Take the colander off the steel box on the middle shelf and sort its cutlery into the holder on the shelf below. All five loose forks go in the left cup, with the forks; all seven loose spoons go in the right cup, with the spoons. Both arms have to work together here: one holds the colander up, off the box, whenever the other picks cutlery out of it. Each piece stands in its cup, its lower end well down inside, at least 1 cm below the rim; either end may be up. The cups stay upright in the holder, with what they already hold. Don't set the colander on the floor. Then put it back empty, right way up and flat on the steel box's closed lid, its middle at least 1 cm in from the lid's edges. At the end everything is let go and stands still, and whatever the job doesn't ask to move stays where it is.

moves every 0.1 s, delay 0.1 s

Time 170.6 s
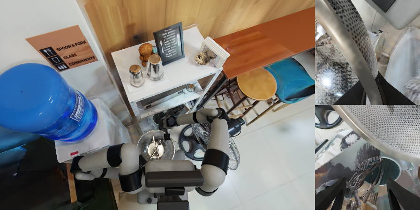C569 R513790321504599512401505491055e567672302 L472806265519591536426537444012e411694251

R465488452476495499500
R466493454477495500500
R472503460480496500500
R477511461482497500500
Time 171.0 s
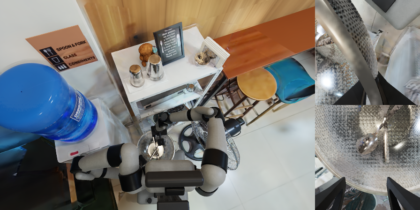C569 R502785302507598480402503483055e562674303 L472806265519591536426537444012e411694251

R481514470487498500500
R485515476490498500500
R491509488495499500500
R495502496
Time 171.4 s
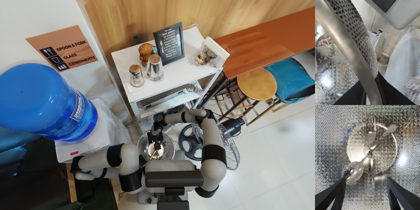C569 R497790291509593464402501479055e557683304 L472806265519591536426537444012e411694251

R497499500
R497499501
R498499502
R498499502
R498499501
hold
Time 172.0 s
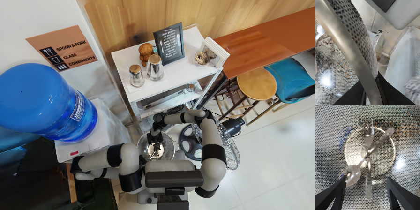C569 R496791290509592463402501479055e556685304 L472806265519591536426537444012e411694251

hold
hold
hold
R499511499500500501469
R499523497500500501469
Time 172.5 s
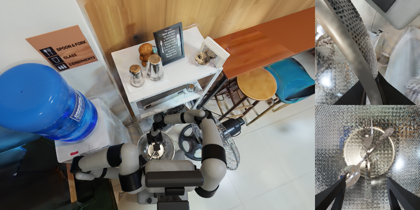C569 R496791290509592463402501479049e556686304 L472806265519591536426537444012e411694251

R500532494500500500482
R498533491
R499528492
R500522493
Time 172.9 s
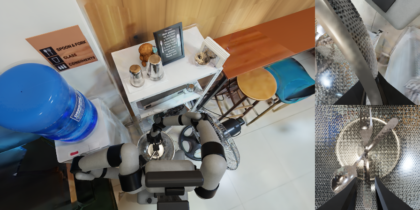C569 R495802290508593464402501481023e553693303 L472806265519591536426537444012e411694251

R499512495
R500505496
R501502497
R502502497
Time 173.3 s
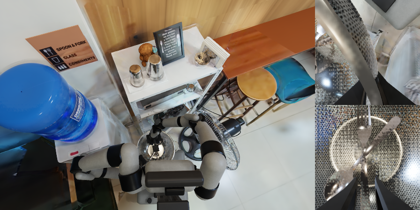C569 R494806290508593463402501481023e552696302 L472806265519591536426537444012e411694251

R502502498
R501501498
R501501498
hold
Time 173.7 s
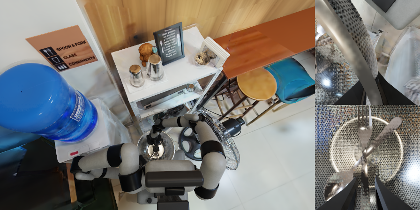C569 R495806289508593463402501480023e552696302 L472806265519591536426537444012e411694251

hold
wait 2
R502503497
R503506495
R502507495
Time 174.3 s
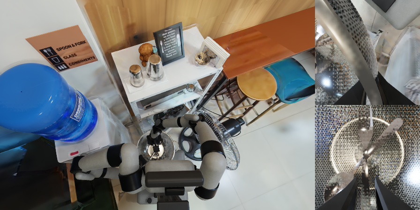C569 R495807288508593463402500479023e552697301 L472806265519591536426537444012e411694251

R500508499
R501508501
R500507501
R498503500
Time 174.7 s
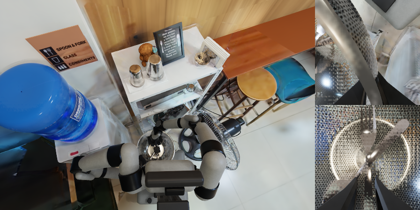C569 R496810288508593463402501480023e552699301 L472806265519591536426537444011e411694251

R498502501
R499501501500499500476
R499501501500500500476
R499500501500500500490
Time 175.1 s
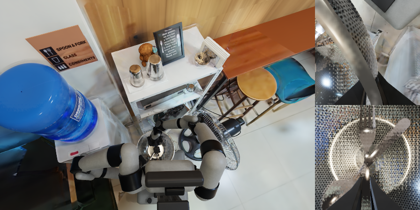C569 R496811287508593463402501479010e551700300 L471806265519592536426537444011e411695251

R499500501500500500491
R499500501500500500491
R499500501500500500491
R499496501
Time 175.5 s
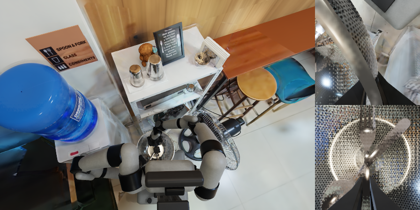C569 R496811287508593463402500479009e551699301 L471806265519592536426537444011e411695251

R500491501
R501486501
R501482501
R506490505
R505496504
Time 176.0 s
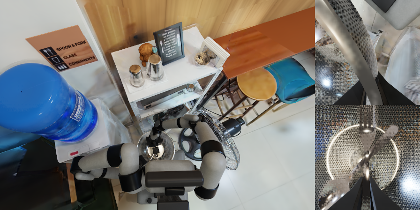C569 R494806286507592462402499478009e552697301 L472806265519591536426537444011e411695251

R504499502
R503499502
R503499502
R503499501
R503499501
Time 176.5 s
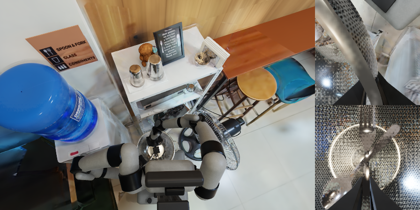C569 R495806286508592462402499478009e552696302 L472806265519591536426537444011e411695251

R501498501
hold
hold
hold
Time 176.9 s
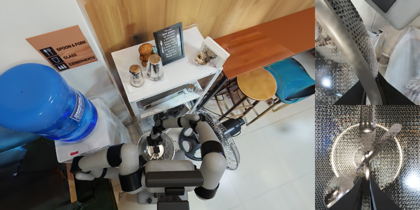C569 R495805287508592463402500479009e553695302 L472806265519591536426537444011e411695251

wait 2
R502489501500501501491
R503478502500503502491
R508469508500507503491
R513467512499511504491
R517465519500516506491
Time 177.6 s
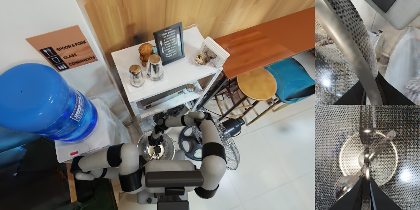C569 R497796286504592460401497484009e559688302 L472806265519591536426537444011e411695251

R519465522501520508491
R523467524502523509491
R525470526503525510491
R524474527505525509491
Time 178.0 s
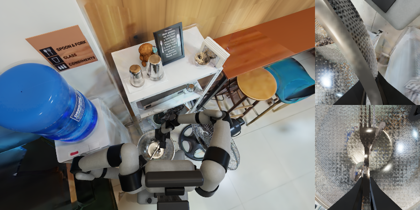C569 R505782294482591462402486512009e575675299 L472806265519591536426537444011e411695251

R524477526507524509491
R522481525510523508491
R523485524511524507491
R522489523512522505491
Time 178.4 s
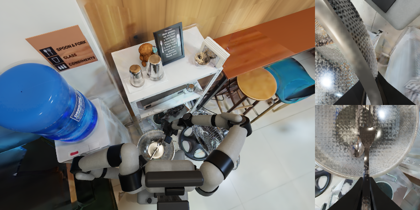C569 R512773305461590483414471542009e589666291 L472806265519591536426537444011e411695251

R520491524514521504491
R518495526517520503491
R517498526518518502491
R514504529520515500491
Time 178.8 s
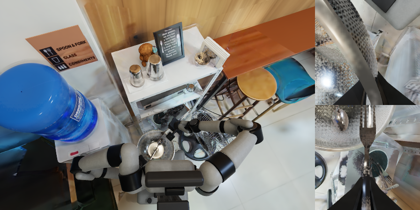C569 R520770317455588515432455558009e595663284 L472806265519591536426537444011e411695251

R511510530521513498491
R505522531521506493491
R497529536521500489491
R490533539518493486491
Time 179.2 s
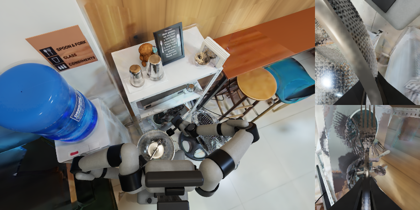C569 R526774332467581549437442552009e593670287 L472806265519591536426537444011e411695251

R484535535515488485491
R479534533513485484491e465532522
R477533529511483484491
R473525525510481486491
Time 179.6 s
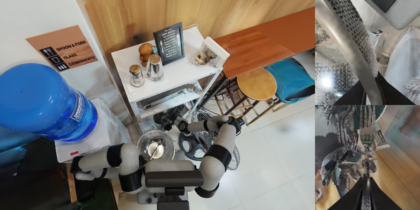C569 R523787349476574563419449528009e580682296 L472806265519591536426537444011e411695251

R469518523510479488491
R466510513510480492491
R467507502510481494491
R471513489508483493491
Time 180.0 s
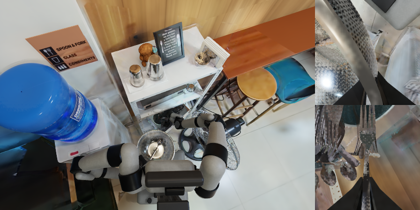C569 R512793357469568567407463495009e568690300 L472806265519591536426537444011e411695251

R475517485507485493491e489519498
R481519485505489492491e493520496
R488523484503493492491
R489518489502494494491
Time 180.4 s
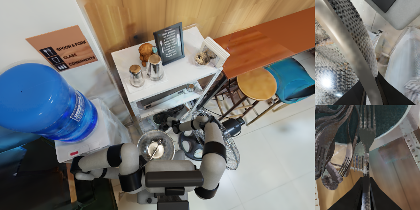C569 R506799353466565568406473479009e564695299 L472806265519591536426537444011e411695251

R488514489502494496491
R492509493502496497526e502511496
R495505496501498499526e507510495
R499503497499500501520
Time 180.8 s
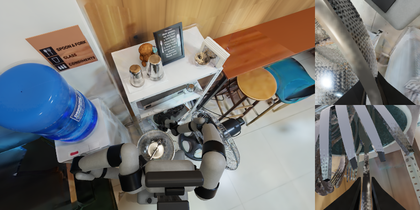C569 R503803350465565568406479472022e562698299 L472806265519591536426537444011e411695251

R503504496
R499503496
R496502497
R496501497
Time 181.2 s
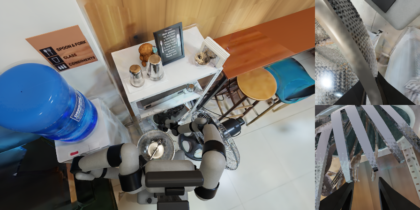C569 R504803350466565568406479473033e564699298 L472806265519591536426537444011e411695251

R498500499
hold
hold
R499495502499497500500
R499490504497493500500
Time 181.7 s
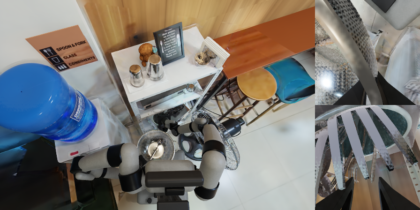C569 R503804349465566567406479472033e564699298 L472806265519591536426537444011e411695251

R503483505494490500500
R511476512493489499500
R517476505487492500500
R520478497482495500500e519468501
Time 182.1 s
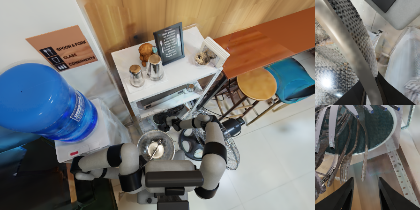C569 R504798347455575549412473461033e567690300 L472806265519591536426537444011e411695251

R521483485479501500500e520472498
R524488477477506499500
R518491469475510498523
R514491469476512497523
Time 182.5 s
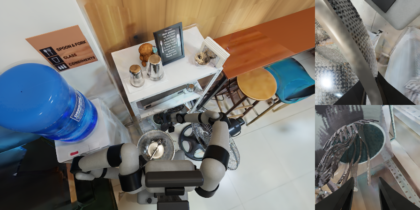C569 R510794338458587526410465473038e573681300 L472806265519591536426537444011e411695251

R507488470478513496513
R505488469478514495500
R498487466477514495500
R493484466478513495500
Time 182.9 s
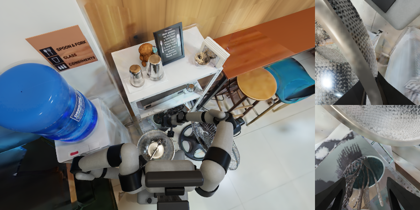C569 R512790323466594501406466503055e576675299 L472806265519591536426537444011e411695251

R488484463478513494500
R485485461478513494500
R481491459479513494500
R480496458480514493500
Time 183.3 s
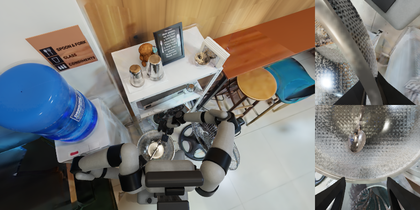C569 R507784307473593476406480529055e577674299 L472806265519591536426537444011e411695251

R481506460484512493500
R479513458486509495500
R486516466490507496500e496524501
R491517473493505496500e497522499
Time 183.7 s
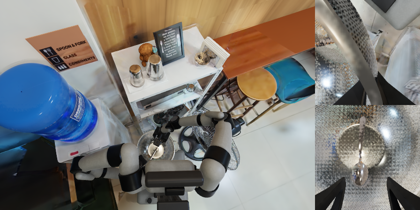C569 R500787293476589462412496547055e575679299 L472806265519591536426537444011e411695251

R497511485496503498500
R498503495
hold
hold
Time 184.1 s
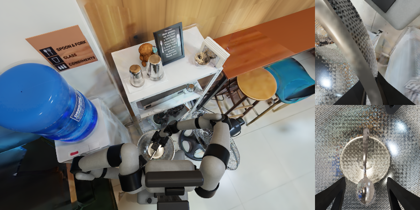C569 R498790287476588459413500549055e575684299 L472806265519591536426537444011e411695251

hold
R501500501
hold
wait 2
R500512497499500500466
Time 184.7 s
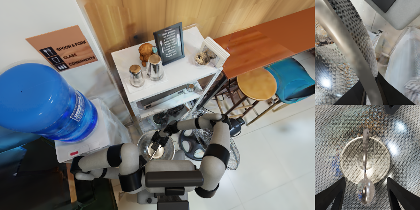C569 R498790287476588458413500550055e575685299 L472806265519591536426537444011e411695251

R499523494497500501466
R498532492496500502479
R495534491497499503500
R494528495
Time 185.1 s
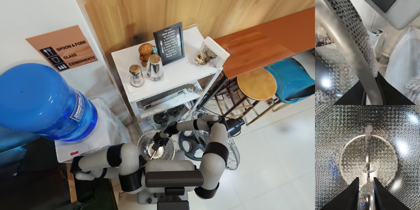C569 R499799285476586455414502550019e573691298 L472806265519591536426537444011e411695251

R495521496
R495510498
R496503500
R497500501
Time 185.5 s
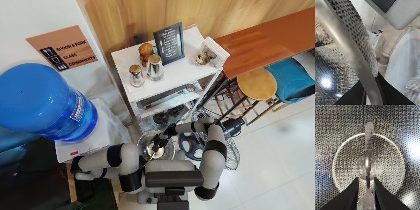C569 R499807284475586454413502550020e571698297 L472806265519591536426537444011e411695251

R498500501
R498500501
hold
hold
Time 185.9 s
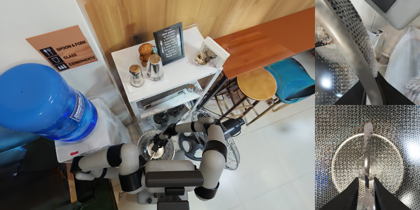C569 R498806284475586455413501550020e570698297 L472806265519591536426537444011e411695251

hold
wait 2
R499503499
R499506498
R499507498
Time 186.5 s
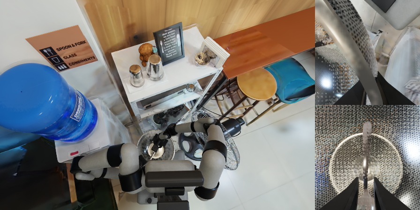C569 R498808284475586455413501550020e570699297 L472806265519591536426537444011e411695251

R499507499
R499507500
R500506500
R499504499
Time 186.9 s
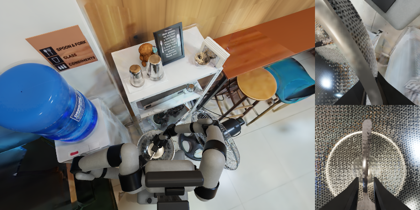C569 R498810284475586455413501550020e569701297 L472806265519591536426537444011e411695251

R500502500
R499501500500500500480
R500500500500500500480
R500500500500500500492
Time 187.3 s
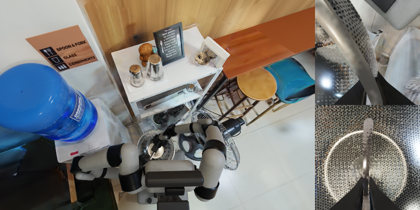C569 R498811284475586455413501550007e569702297 L472806265519591536426537444011e411695251

R500500500500500500493
R500500500500500500494
R500500499500500500494
R500495500
R500491500
R501486499
R504484501
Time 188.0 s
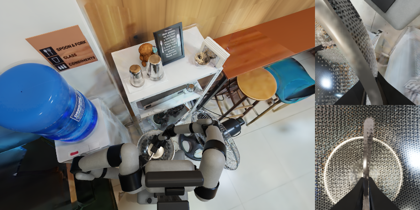C569 R495809282474585454413499549007e569701297 L472806265519592536426537444011e411695251

R507491504
R506497502
R505500500
R505500500
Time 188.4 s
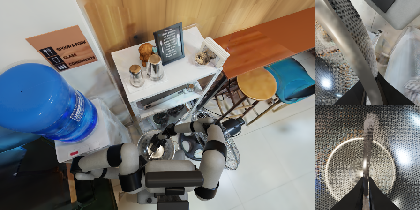C569 R495805284473585455413498549007e570698297 L472806265519592536426537444011e411695251

R505500500
R505500500
R504500500
R503500499
R502500498
